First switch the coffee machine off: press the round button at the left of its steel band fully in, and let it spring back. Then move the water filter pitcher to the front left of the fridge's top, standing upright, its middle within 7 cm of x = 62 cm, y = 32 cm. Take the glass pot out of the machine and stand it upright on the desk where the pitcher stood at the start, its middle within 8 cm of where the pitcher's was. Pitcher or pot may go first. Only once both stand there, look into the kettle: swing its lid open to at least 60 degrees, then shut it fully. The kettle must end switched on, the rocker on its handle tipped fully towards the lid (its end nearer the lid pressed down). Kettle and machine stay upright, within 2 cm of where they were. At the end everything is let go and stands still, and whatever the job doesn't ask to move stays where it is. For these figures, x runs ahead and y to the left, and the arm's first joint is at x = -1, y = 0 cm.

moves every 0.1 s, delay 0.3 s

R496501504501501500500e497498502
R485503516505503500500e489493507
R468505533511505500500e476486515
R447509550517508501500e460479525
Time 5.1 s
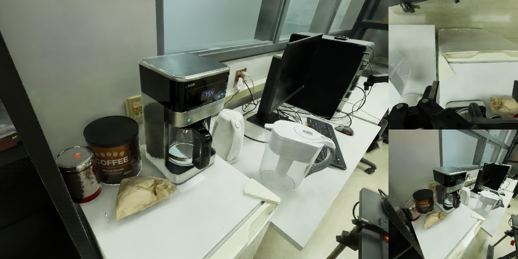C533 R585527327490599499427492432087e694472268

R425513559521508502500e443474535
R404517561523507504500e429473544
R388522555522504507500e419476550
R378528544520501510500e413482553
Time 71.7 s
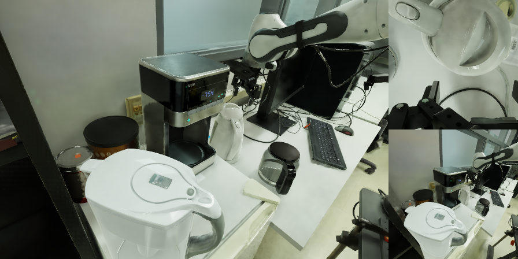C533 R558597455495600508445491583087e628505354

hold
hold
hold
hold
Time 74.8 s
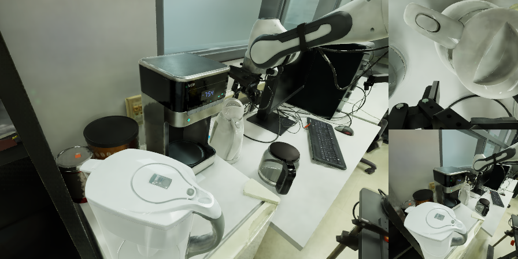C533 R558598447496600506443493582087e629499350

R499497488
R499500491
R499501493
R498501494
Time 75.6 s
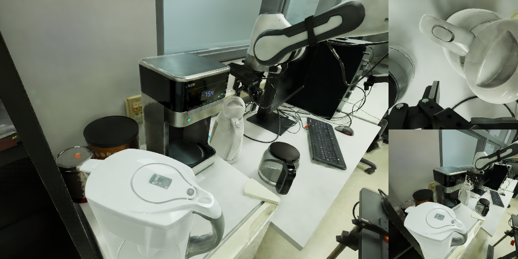C533 R557595441496600506444492583087e631494347

R502500502
R501500503
R500500503
R499500502
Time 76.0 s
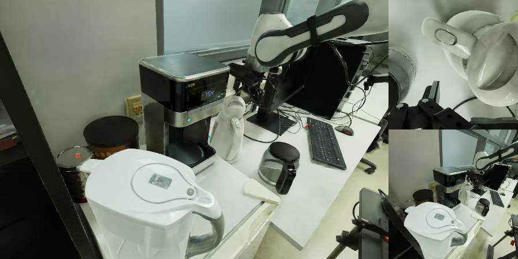C533 R558595440496600507444492583087e631493346

R498500502
R498500502
R499500502
R499500502
R488501506501508500500
R477501511501516501500
R467502515502522501500
R461505518502525500500
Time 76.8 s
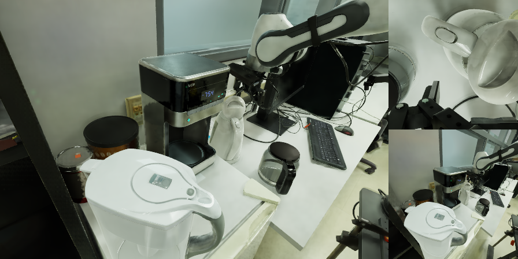C533 R558595441496600507445491583087e631494347

R472508521502523499500
R483509523503519499500
R494509525503516498500
R500507526504515498500
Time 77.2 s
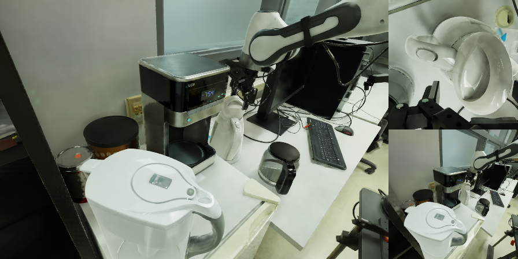C533 R549594444494599511466488593087e627497348

R499507526505510499500
R496509525506506499500
R494512524506503499500
R493514522507501499500
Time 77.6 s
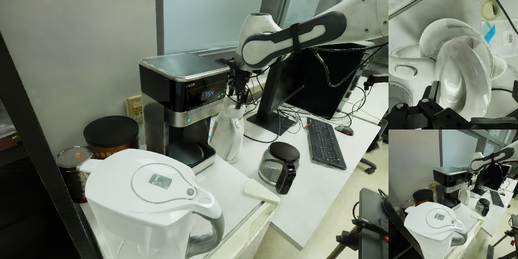C533 R548596450496599515481484597087e624503350

R494514517505501499500
R494514514505500499500
R494512512505500499500
R495510511505500499500
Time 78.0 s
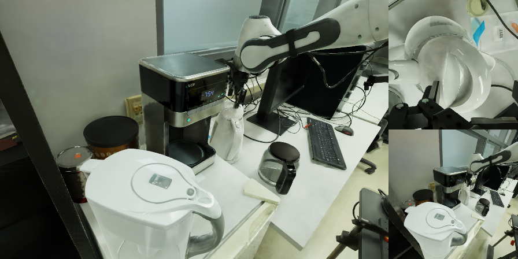C533 R548598455496598520483480596087e623506351

R495510510504500499500
R496511509504500499500
R496510508504500499500
R497510507504500499500
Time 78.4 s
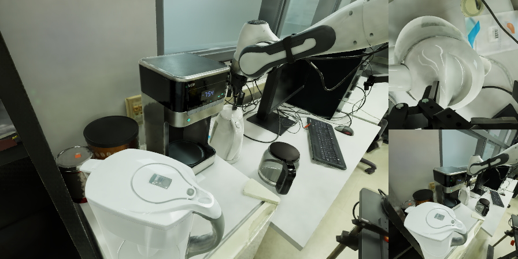C533 R547600457495597523483477596087e622507351

R497508505503500499500
R498506504
R499505503
R499504502
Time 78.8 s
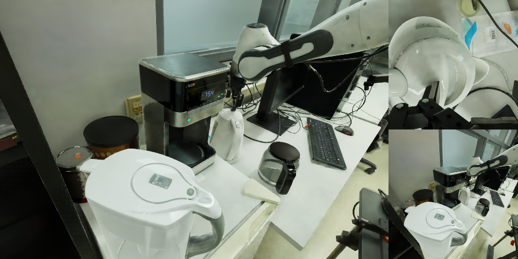C533 R547602458495597525483474595087e622508352

R499504502
R499504502
R499504502
R499505502
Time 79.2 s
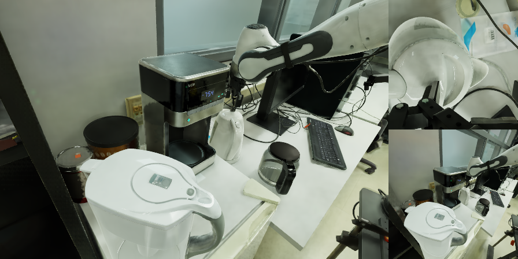C533 R547602459495597525483474595087e621509352

R499505502
R500505502
R499505502
R499505502
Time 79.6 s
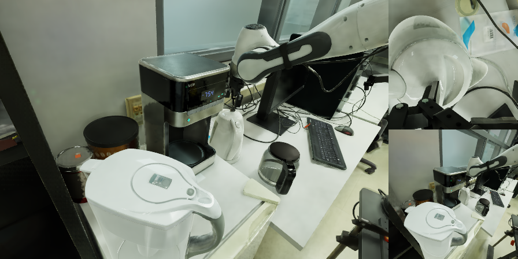C533 R546602459496596527483473595087e621509351

R499505502
R500497496500499501500
R500490490501497501500
R501489479501495501500
R504490466501493501500
R508492457501492500500
R510492454500492499500
